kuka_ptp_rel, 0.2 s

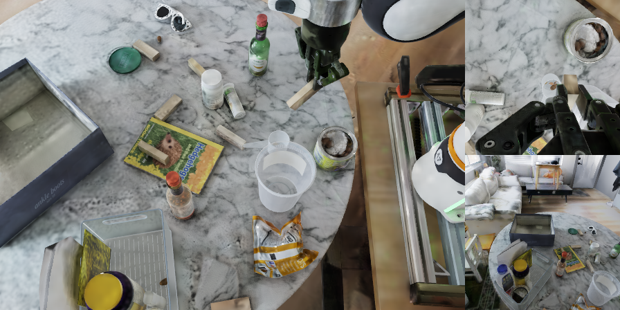R joints -1 -35 -17 -160 -11 123 -40, 306 -99 220, -7 2 -100, -49 87 6, 14. Camera 428 365 816, 3 -45 -89, -100 -7 0

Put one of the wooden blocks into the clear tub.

PTP_REL {A1 1.62, A2 1.48, A3 4.16, A4 1.43, A5 1.29, A6 -1.62, A7 6.84}
GRIP(0.2)
